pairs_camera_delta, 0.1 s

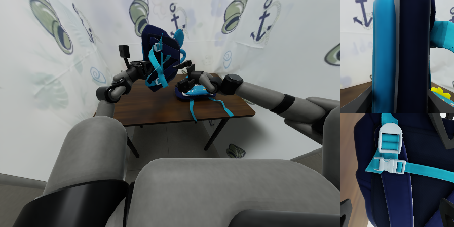R 29 -187 487, -81 -24 53, -18 -76 -63, 89. L -105 -253 475, 60 -70 38, 75 35 -56, 43. Base. Camera 426, 0 -69 -72

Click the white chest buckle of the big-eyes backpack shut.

R: position x=+2 y=+0 z=+1 rotation rx=+0.1 ry=+0.2 rz=+0.0 grip=+1 | L: position x=+0 y=+0 z=+0 rotation rx=-0.1 ry=+0.0 rz=+0.0 grip=-43 | base forward=+0 left=+0 turn_left=+0.0
